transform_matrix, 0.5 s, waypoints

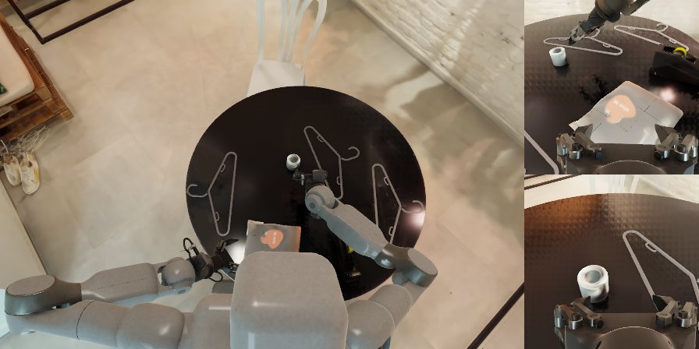R 643 -168 99, 72 5 -69, 8 -100 0, 88. L 280 75 180, 46 -62 -64, -81 -59 0, 89. Camera -2 -12 1389, 43 2 -90, 3 -100 -1
right matrix: 0.689 0.075 0.721 0.643 0.053 -0.997 0.054 -0.168 0.723 0.001 -0.691 0.099; gripper: 0.088
left matrix: 0.378 -0.806 0.456 0.280 -0.514 -0.593 -0.620 0.075 0.770 0.000 -0.639 0.180; gripper: 0.089

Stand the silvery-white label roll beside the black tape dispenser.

right matrix: 0.701 0.089 0.708 0.661 0.065 -0.996 0.060 -0.113 0.710 0.004 -0.704 0.095; gripper: 0.089
left matrix: 0.378 -0.805 0.457 0.280 -0.514 -0.593 -0.620 0.075 0.770 0.000 -0.638 0.180
